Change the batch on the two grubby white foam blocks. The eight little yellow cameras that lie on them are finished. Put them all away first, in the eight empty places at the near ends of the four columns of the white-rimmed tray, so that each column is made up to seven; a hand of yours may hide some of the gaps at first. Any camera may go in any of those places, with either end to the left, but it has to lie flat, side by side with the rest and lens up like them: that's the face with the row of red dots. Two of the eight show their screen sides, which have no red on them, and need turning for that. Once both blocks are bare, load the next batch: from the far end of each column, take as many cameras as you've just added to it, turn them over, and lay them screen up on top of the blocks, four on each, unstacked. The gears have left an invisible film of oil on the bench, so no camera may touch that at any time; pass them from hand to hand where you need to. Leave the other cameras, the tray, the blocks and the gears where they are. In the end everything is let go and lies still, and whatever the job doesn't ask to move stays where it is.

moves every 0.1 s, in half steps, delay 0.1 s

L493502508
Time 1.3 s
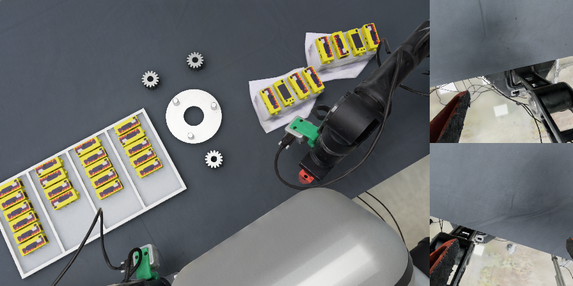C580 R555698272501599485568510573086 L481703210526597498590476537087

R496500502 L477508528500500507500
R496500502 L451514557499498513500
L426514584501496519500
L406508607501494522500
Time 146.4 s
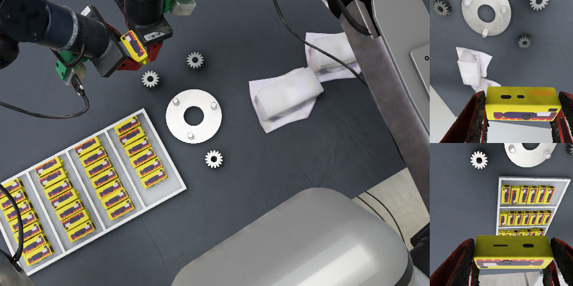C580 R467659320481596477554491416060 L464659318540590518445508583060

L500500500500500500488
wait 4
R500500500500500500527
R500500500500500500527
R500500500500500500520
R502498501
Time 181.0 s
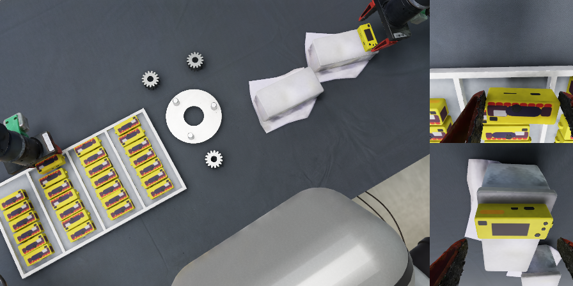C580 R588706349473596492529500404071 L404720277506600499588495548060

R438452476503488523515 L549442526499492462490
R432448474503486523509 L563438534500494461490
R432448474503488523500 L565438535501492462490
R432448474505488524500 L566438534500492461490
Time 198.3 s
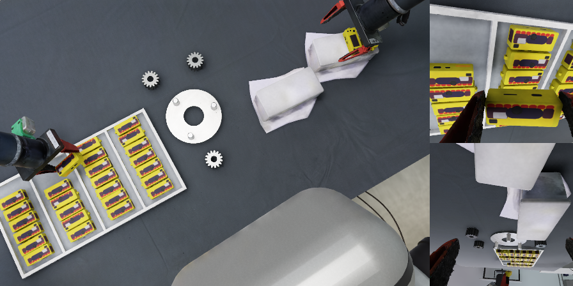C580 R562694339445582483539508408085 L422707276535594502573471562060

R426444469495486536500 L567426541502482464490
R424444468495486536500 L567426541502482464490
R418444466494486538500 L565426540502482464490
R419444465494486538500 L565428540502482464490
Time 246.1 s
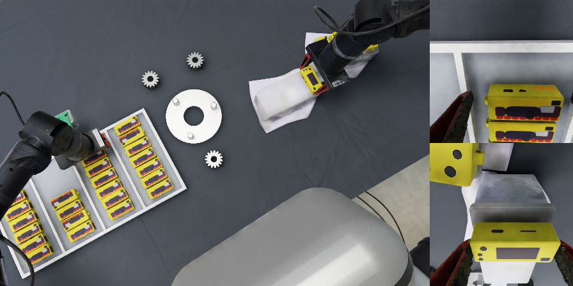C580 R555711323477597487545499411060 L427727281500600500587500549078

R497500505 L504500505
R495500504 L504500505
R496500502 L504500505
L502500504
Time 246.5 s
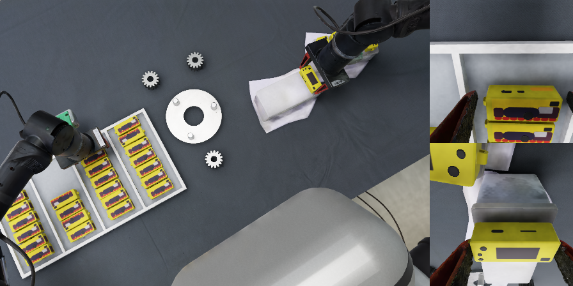C580 R554711323477596487545499411060 L427727281500600500588500548074

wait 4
R500504500 L500502500
R500506500 L500506500
R501506498500500500514 L500504500500500500473
R501502498500500500513 L500504500500500500473
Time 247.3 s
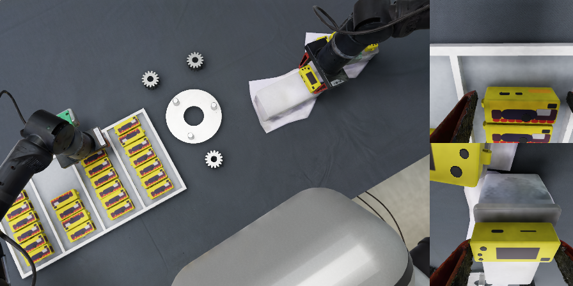C580 R554711323476596488545500411061 L427727281500600500587500549069

R501502498500500500510 L500502500500500500484
L500502500500500500488
L500502500500500500488
L501502498500500500488
R500492500 L500490500
R500484500 L499478502
R500472500 L495460504
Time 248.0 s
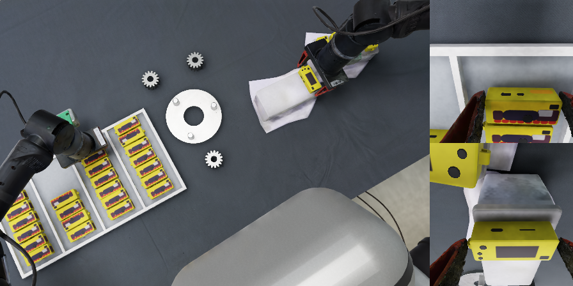C580 R554711323476596488545500411071 L427727282500600500587500549060

R500464500 L496448507
R491464499499496509500 L502444513503496490490
R483466497498492520500 L513448514504492481490
R469462494498488531515 L525448517504488472490
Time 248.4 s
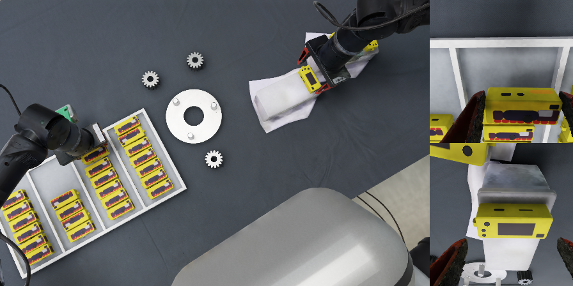C580 R553706323473595486548501412071 L430721282505600499587496549060

R460458493499488534515 L536442521506486466490
R457458491498488536509 L539440525507486465490
R453456489496488535500 L539438525506486466490
R454458492496488535500 L539440525506484466490
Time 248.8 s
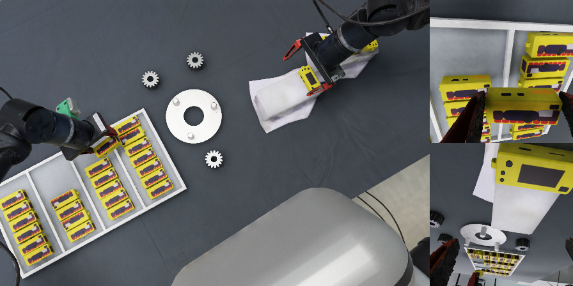C580 R544699320453586481555512417085 L440712286529596503579474556060

R455458495498488536500 L542440524505484464490
R456458496496488535500 L540440523505484464490
R457460494496488535500 L540442523506486466490
R455460495496490535500 L542442524506486466490
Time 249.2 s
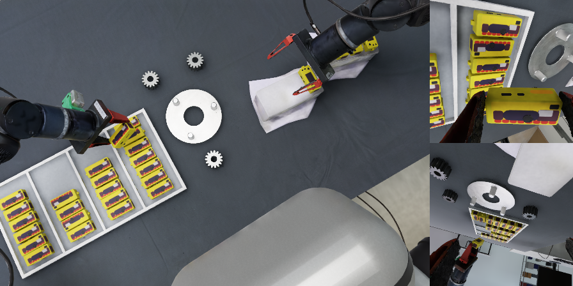C580 R535690318435571474559526423085 L451702291552585510563454562060

R452462491494488534500 L543442522505486464490
R450462490494486534500 L543442522505486464490
R450462490494486534500 L543442522505484464490
R450462490493488535500 L545444519505486464490
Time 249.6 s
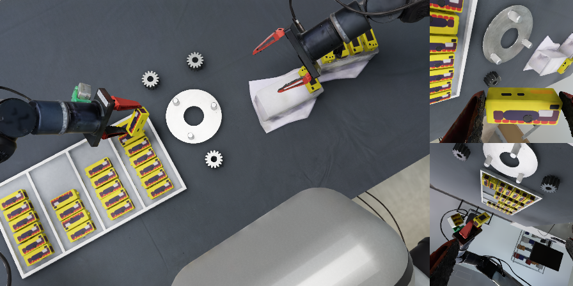C580 R527682317423555467558538428085 L460692295568571517546440565060

R450462487493488535500 L547446515503488463490
R451464488494486534500 L548448516502488464490
R450464487494486534500 L551450516503486463490
R450462487494484534500 L554450515503488463490
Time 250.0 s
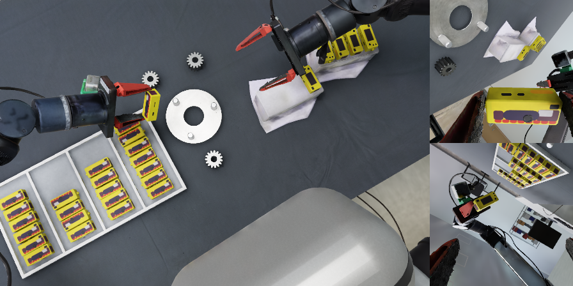C580 R517673315415531457552552433085 L470680301583548529520427566060

R449462484494484534500 L552452514501488462490
R449462484493484535500 L551450516503488463490
R450462483493484535500 L555450513503488463490
R449462484494484534500 L557450512501488462490
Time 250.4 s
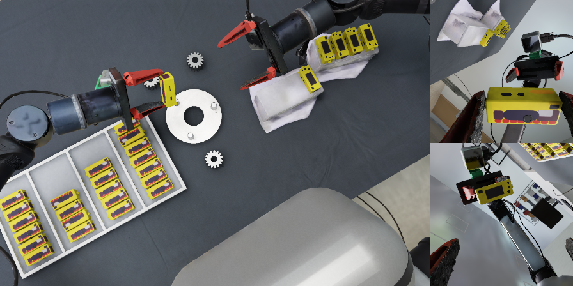C580 R508665313415508448545563437085 L479670305589525539494423564060

R449460484494482534500 L560450512501490462490
R459470488495484532500 L548462509501492466490
R469478489496486528500 L537474503501494470490
R485490494496492514500 L522488499499496481490
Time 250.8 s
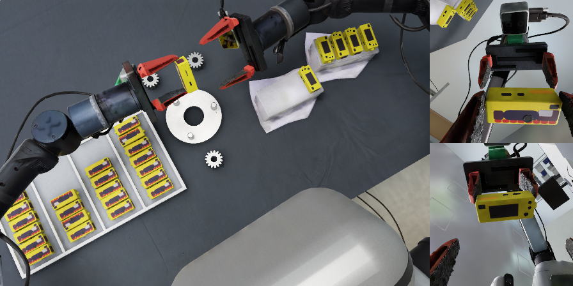C580 R500659311421488440536572440085 L488661309588503547471426560060

R492496498 L512496495498500492490
L505496496
L504494498
L504494498
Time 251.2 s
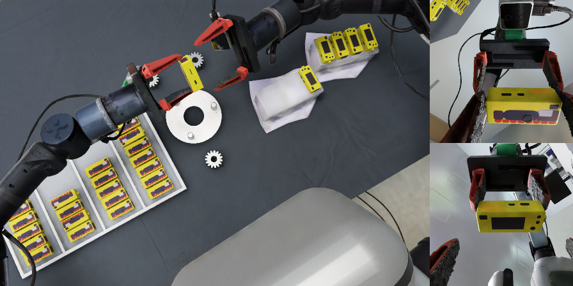C580 R498658310423485438534572440085 L489661309588498548466427560060

L502494497
L502496497
L501496498
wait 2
R486500492
R459502479
R449502473
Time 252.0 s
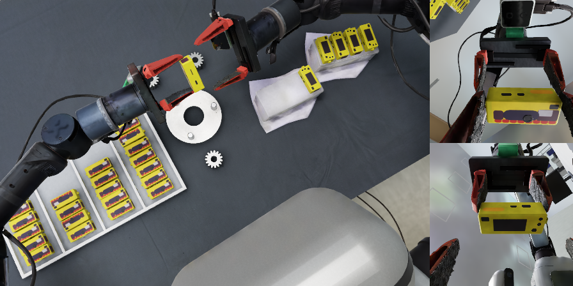C580 R497658310423485438534572440085 L490660309588498548466428560060

R466498476
R487498486
R498498496
hold
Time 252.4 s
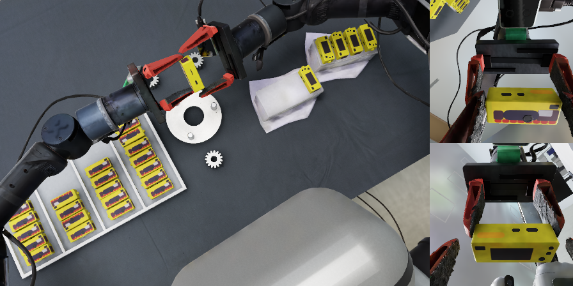C580 R492658307424484437534572440085 L490660309588498548466428560060

hold
R498498499500500500461
R498498499500500500461
R499500497500500500473
R499500497500500500487
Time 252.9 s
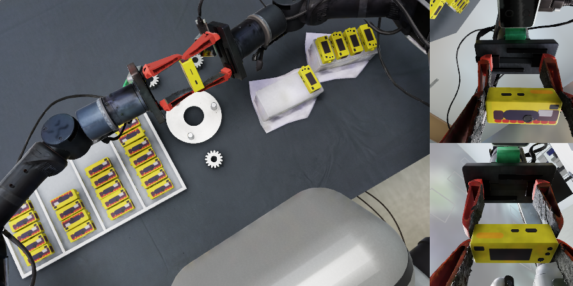C580 R492658307423484438534572440060 L490660309588498548466428560060

R498498499500500500487
R500498500500500500487
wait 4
L500500500500500500528
L500500500500500500528
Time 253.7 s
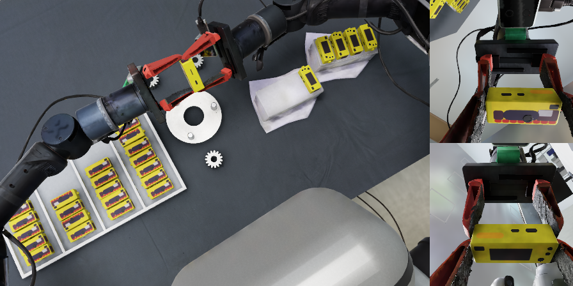C580 R492658307423484438534572440060 L490660309588498547466428560063

L498500499500500500520
hold
R509500505 L491500495
R518500508 L483502490
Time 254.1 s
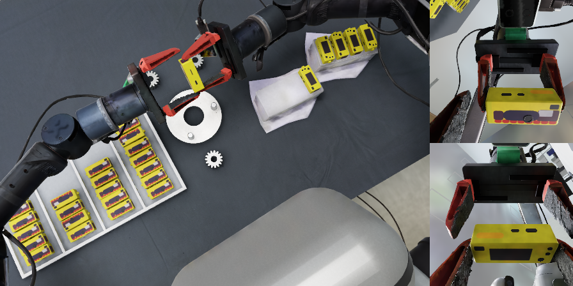C580 R492658307423484438534572440060 L490660308588498547466428560086

R525508512500504493490 L475510490499502509500
R529514514500508484490 L472518493499504518500
R526514511503508483490 L474516497499504518500
R526514511505508484490 L473514503499504518500
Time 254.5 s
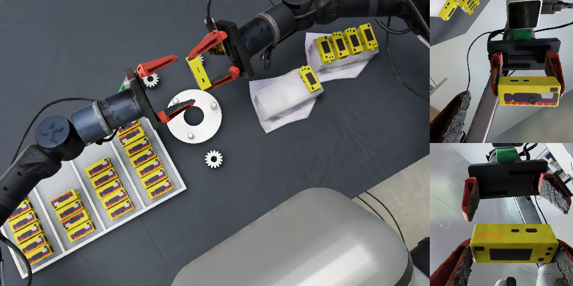C580 R495660308421489440537569438060 L488663306590504544472427562086

R526518508503508483490 L473520503500504521500
R527518509504508481490 L473524503500504521500
R525518510503508483490 L477520503501506519500
R525516510503508483490 L477520503501506519500
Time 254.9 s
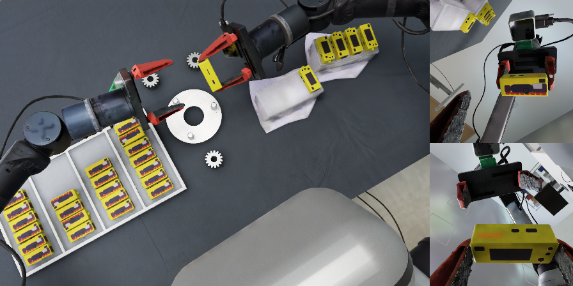C580 R499663309418498443542565437060 L484667305590514541483425564086

R526518508504508481490 L477522503500506521500
R527518509504508481490 L480522502498506520500
R525516510505508484490 L484520504499506518500
R525516510505508484490 L484520504499506518500
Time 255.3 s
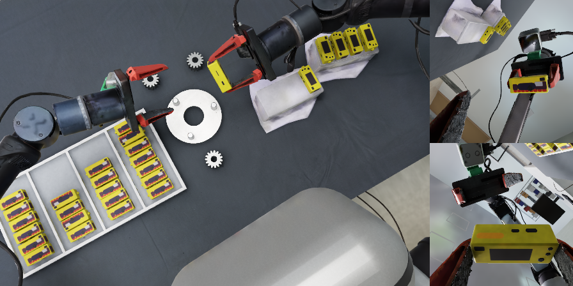C580 R504668310415510448547559435060 L480673304589528536497425566086

R525516510504508481490 L484520504500506521500
R526516511504510481490 L482522503500506521500
R525514510505508484490 L482518503498506520500
R526516508505508484490 L482520503498506520500
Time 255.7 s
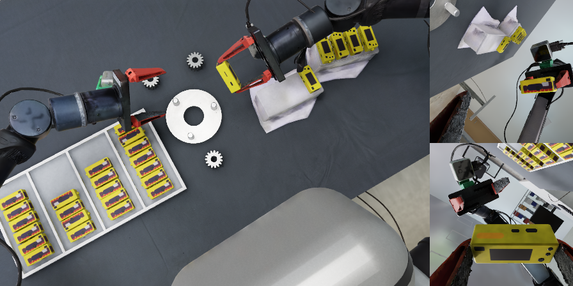C580 R508671311415522452551554433060 L476678304586539531509426567086

R525518510504508481490 L482520503500506521500
R525516510504508481490 L482522503500506521500
R522514510505508484490 L483520502499506518500
R523514509505508484490 L485520503499506518500
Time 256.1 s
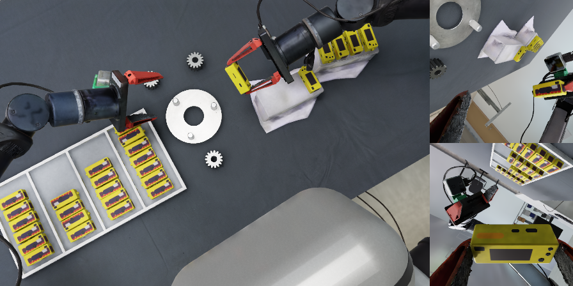C580 R513675311416533457555547431060 L473683303582551527522429567086

R525518510506508482490 L482522503498506520500
R526518511506508482490 L482522503498508520500
R525514510505508484490 L484518504499506518500
R525514510505508484490 L485518505499506518500
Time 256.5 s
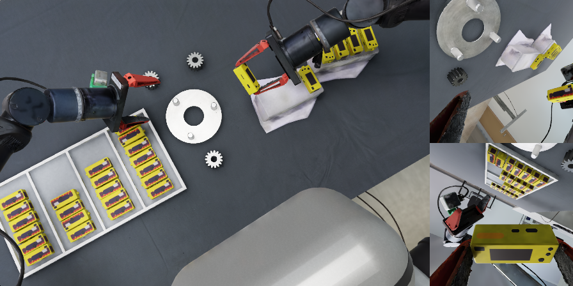C580 R517679312419544462557541429060 L470688303576561522534434567086

R525516510504508481490 L483522502500506521500
R526518508504508481490 L482522503500506521500
R524516507505506484490 L485520503498506520500
R524516507503506483490 L485520503498506520500
